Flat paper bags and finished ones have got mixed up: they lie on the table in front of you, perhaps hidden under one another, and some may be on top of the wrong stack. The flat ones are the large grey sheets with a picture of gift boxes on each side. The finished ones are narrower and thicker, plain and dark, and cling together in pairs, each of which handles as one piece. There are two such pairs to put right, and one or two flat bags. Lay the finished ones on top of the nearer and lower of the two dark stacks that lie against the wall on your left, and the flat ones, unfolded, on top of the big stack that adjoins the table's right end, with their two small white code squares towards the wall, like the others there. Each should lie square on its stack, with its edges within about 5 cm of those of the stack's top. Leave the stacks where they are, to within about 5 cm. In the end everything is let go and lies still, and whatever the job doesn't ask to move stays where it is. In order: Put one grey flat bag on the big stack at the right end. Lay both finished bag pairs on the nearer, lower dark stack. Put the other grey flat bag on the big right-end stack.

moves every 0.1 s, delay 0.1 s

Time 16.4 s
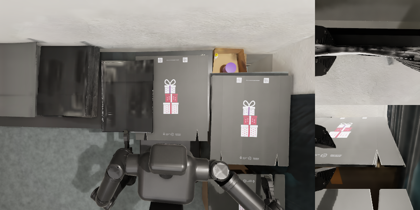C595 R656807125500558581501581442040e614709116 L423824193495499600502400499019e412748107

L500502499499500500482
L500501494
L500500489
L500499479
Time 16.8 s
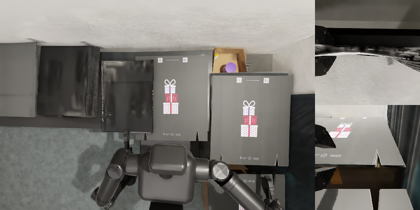C595 R656807125500558581501581442040e614709116 L423824191495499600502400499018e412747106

L500498473
L500498476
L500498483
L500498492
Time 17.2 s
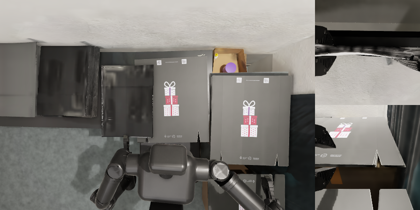C595 R656807125500558581501581442040e614709116 L423823184495500600502400500019e412745105

L501498496
L501498499
L501499499
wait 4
L500499500501500500525
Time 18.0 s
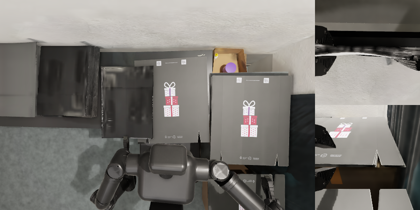C595 R656807125500558581501581442040e614709116 L423823182495500600502400500019e413744105

L500499500501500500525
L500499501500500500522
L500500501500500500509
hold
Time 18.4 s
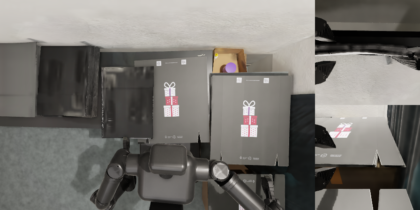C595 R656807125500558581501581442040e614709116 L423823182495500600502400500041e413744105

hold
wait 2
L500501504500496500500
L499501508500493500500
L500501516500487499500
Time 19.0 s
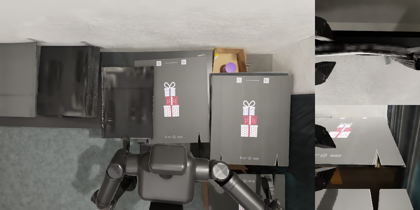C595 R656807125500558581501581442040e614709116 L423823183491500600502400500042e415745104

L499502522501483499500
L501501520502486499500
L500501514501490500500
L500501506500495500460e500507504
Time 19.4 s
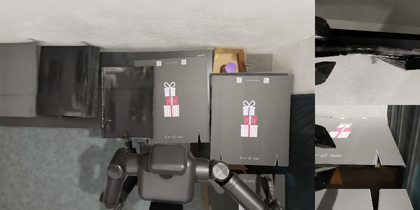C595 R656807125500558581501581442040e614709116 L422824190473499596502400499042e424750103

L501500503500498499460e493504504
L501499502500501500467
L501501501499500500481
L501501500499500500481
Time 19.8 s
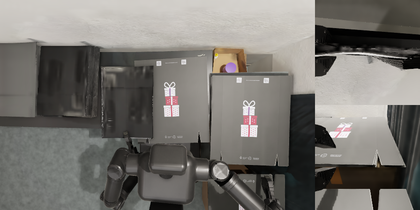C595 R656807125500558581501581442040e614709116 L422824191469499595502400499020e424752104

L501501500500500499481
L500497500
L500493500
L500481500502500500490
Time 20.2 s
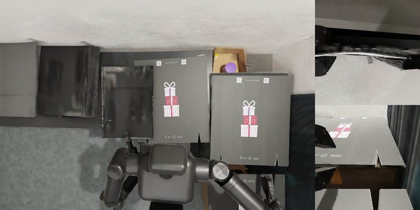C595 R656807125500558581501581442040e614709116 L422823191469499595501400499020e423751104

L500471499504500501490e487487497
L500462500504500501490e484480495
L501457502503501501490
L501455501
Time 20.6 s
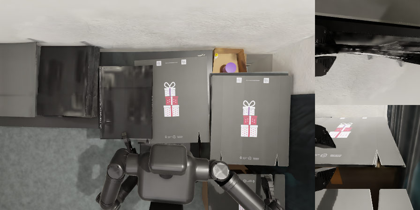C595 R656807125500558581501581442040e614709116 L422814191469498595501400498020e420745102

L500456500
L500466500
L500475501
L500485501
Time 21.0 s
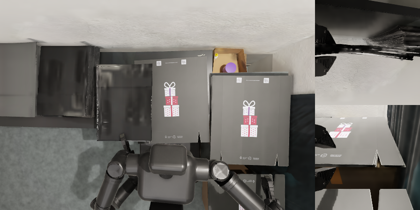C595 R656807125500558581501581442040e614709116 L422801190470497595501400498020e417735100

L501490502
L500494502
L500494502
L500494502
L500494502
L500495501
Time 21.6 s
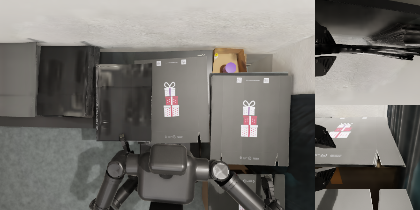C595 R656807125500558581501581442040e614709116 L422799190470497595501400497020e416734100

L500497501
hold
hold
hold
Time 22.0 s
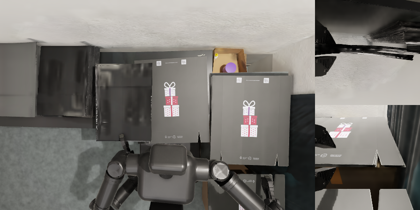C595 R656807125500558581501581442040e614709116 L422798191470496595502400496020e416733100

hold
L492499502
L483498504
L467497508499500500490
L455497511498500499490
L446495514498500500490
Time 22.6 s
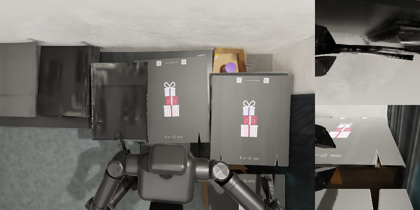C595 R656807125500558581501581442040e614709116 L413797193469497595501400497020e410731101

L444494515498500501490
L444495517e481481508
L444496518498500501490e485484508
L443498518
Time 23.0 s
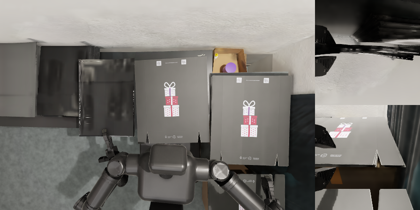C595 R656807125500558581501581442040e614709116 L391796200469499595501400499020e400724106

L443499520498500501490
L444499521
L443499521498500501490e488498509
L443500520e490501509
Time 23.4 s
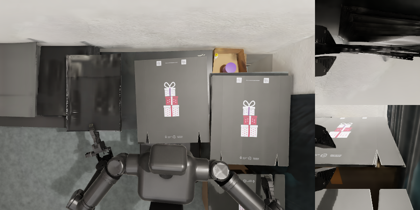C595 R656807125500558581501581442040e614709116 L369796208469502595500400502020e393721111

L441498520498499501490
L441498521
L441498521
L441499521498499501490e488513515
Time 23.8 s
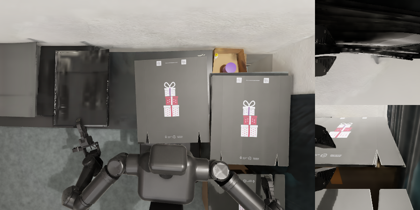C595 R656807125500558581501581442040e614709116 L347796217469504595500400504020e387722117

L441499521e490516514
L445499517499499501490
L449501515498499501490
L461508510497499500490
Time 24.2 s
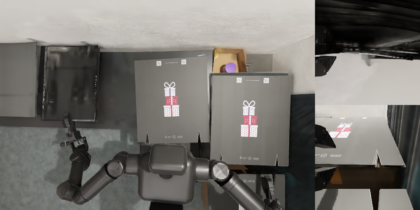C595 R656807125500558581501581442040e614709116 L327797225470506595501400507020e382727124

L467511506497498500490e496518511
L478511502497498500490e502517503
L483508500498498500490
L488506500
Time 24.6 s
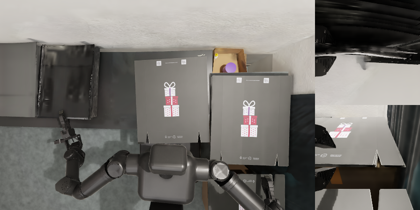C595 R656807125500558581501581442040e614709116 L318799228470509595502400510020e380732128

L491504500
L494503501
L494503501
L494503501
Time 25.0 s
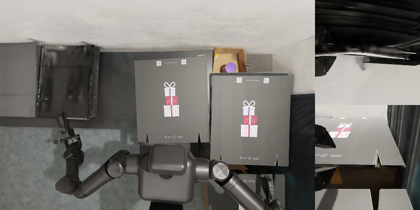C595 R656807125500558581501581442040e614709116 L316800228470509595502401510020e380732129

L495503501
L495503501
L495503501
L495501500
L495499498
L494497495500499500490
L494495493502499500490e505505494
L489495493e505508496
L485496495502497499490
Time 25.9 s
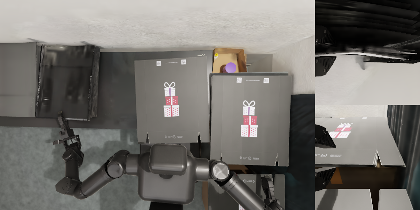C595 R656807125500558581501581442040e614709116 L316799227470509595502400510020e380733128

L484497498500497500490
L488500500
L491501501498499499490
L493501499
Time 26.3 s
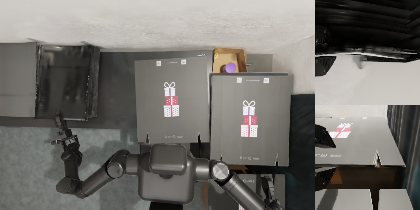C595 R656807125500558581501581442040e614709116 L312798227469509595502400510020e380734128

L495501498e503503497
L495500498e503504497
L496500497
L496500497
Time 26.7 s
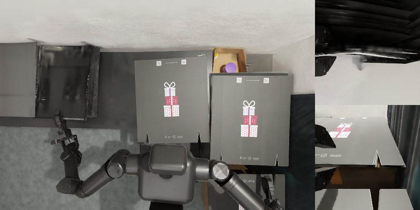C595 R656807125500558581501581442040e614709116 L312799227469510595501401511020e380735128

L496500497
L496500497
L497500498
L498500499
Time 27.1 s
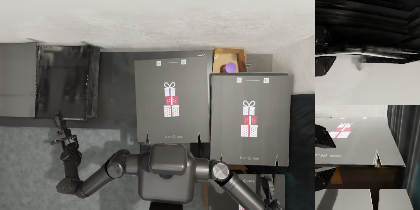C595 R656807125500558581501581442040e614709116 L311799227468510594501401511020e381735128

hold
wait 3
L500499500499500500519
L500498501498500501519
L501497503493500501532
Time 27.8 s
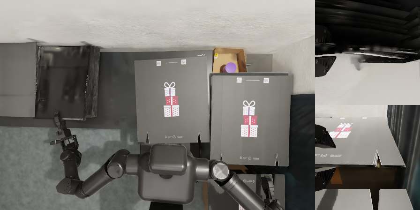C595 R656807125500558581501581442040e614709116 L311798227468510594501401511026e381734128

L501498503488500500522
L502499503483501500518
L502502502479501500510
L502504499479501500507e503479491
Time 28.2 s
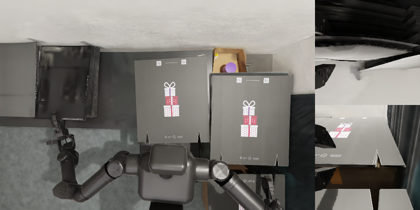C595 R656807125500558581501581442040e614709116 L310798228468528591501404530054e381727125

L503504496481500500500e504484492
L502503483487500500500
L503502474493501500500
L501504461495500500500
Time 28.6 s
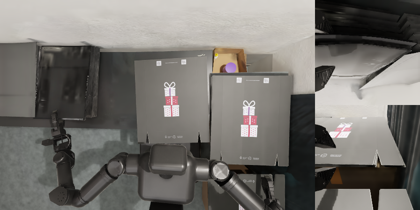C595 R656807125500558581501581442040e614709116 L311799225468546583502413549059e382720122

L501503458
L500502457e515497484
L501504458e514499485
L501504469
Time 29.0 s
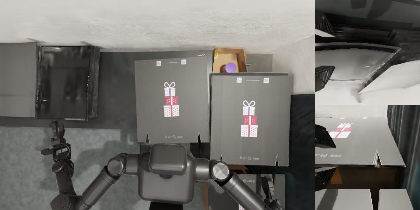C595 R656807125500558581501581442040e614709116 L311798209468548582502414551060e387717117

L502505479
L503505490
L502505494
L503505497
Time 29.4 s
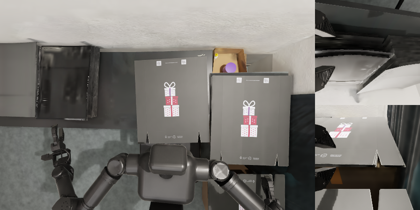C595 R656807125500558581501581442040e614709116 L310798203467548582502414551060e389716114

L503505498
L503504498
L502503498
L501502499
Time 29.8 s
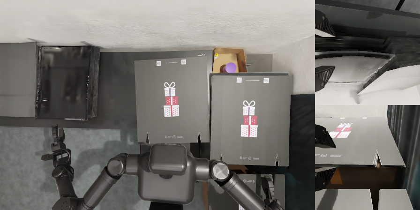C595 R656807125500558581501581442040e614709116 L311799202468548581502414552060e389716114

hold
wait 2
R490500501
R481499502501500501500
R462497502504500501500
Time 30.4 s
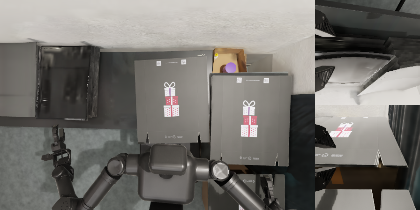C595 R654807126500558582501582442040e613707115 L311799202468549581502415552060e389716114

R448497504505500501500
R438497505505501502500
R436496507505501501500
R436497512505500501500
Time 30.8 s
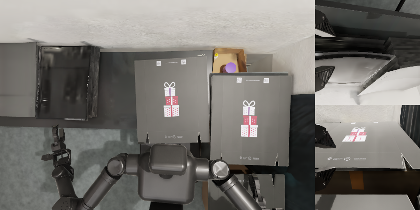C595 R633806128498553585501585447040e606699110 L311799202468549581502415552060e389716114

R436497516505499501500
R439498523505497501500
R440498527505496501500
R441498530505496501500
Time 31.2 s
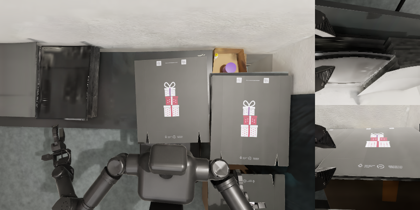C595 R608806136494547588502588453040e596693104 L311799202468549581502415552060e389716114

R441499529505496501500
R441499529505496500500
R441499530505497500500
R441499531505497501500
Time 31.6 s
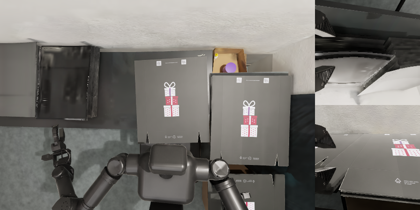C595 R581806149487541590505591459040e587693100 L311799202468549581502415552060e389716114

R441499531505497501500e493510494
R443500530505496501515e496516494
R440502528505496502515
R445511523505497501532
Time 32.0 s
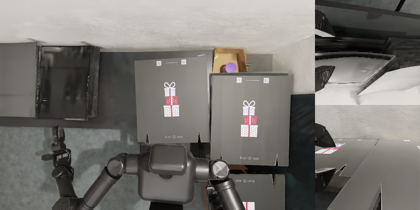C595 R561807159481536591507593465047e583697098 L311799202468549581502415552060e389716114

R449519519505497502525e489543490
R455527513505497502527e494551494
R456531509505497502516
R467525505504498501510
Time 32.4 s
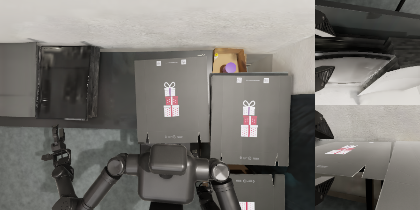C595 R541815166476530592507595471079e578711094 L311799202468549581502415552060e389716114

R478517505e498531502
R491508502e506518503
R494503501
hold
